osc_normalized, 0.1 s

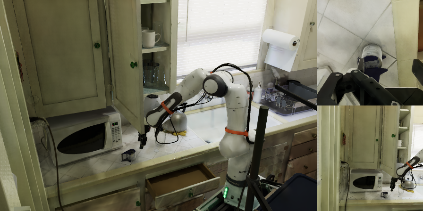R 582 192 121, 17 16 -97, -86 51 -6, 76. Camera -649 1148 1142, 67 -60 -43, -67 -74 0

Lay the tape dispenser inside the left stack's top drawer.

[0.023, 0.007, -0.002, 0.010, 0.005, 0.034, -0.71]
